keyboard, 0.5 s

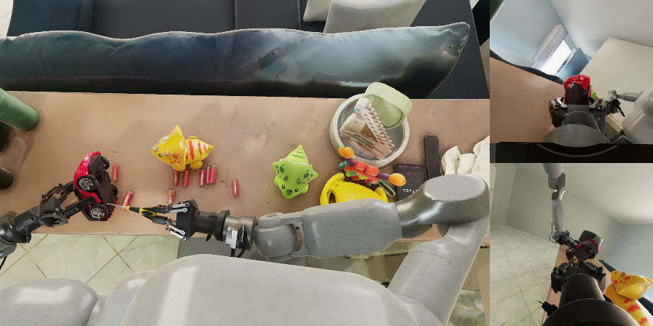R -227 808 116, -97 14 18, 11 -40 91, 15. L -369 811 172, 86 -1 51, 39 -62 -67, 88. Camera 892, 0 96 28, 100 0 0

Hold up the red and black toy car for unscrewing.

R> r2 s2 i7 q1 l2 x15 L> x40
